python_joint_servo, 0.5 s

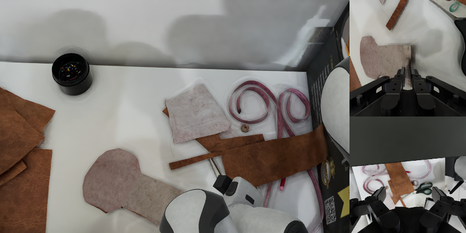R joints -1 -41 -1 -154 0 112 46, 326 -239 302, -2 1 -100, -100 5 2, 85. L joints 36 -40 -110 -157 -23 142 -70, 227 14 38, 24 51 -83, -33 -76 -56, 9. Camera 67 13 882, 42 4 -91, 9 -100 0
right.servo_j([-0.012, -0.707, -0.020, -2.685, 0.001, 1.957, 0.802])
right.gripper.move(0.085)
left.servo_j([0.626, -0.698, -1.925, -2.732, -0.404, 2.482, -1.223])
left.gripper.move(0.009)

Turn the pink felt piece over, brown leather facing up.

left.servo_j([0.145, -0.639, -1.252, -2.887, -0.386, 2.381, -1.011])
left.gripper.move(0.000)
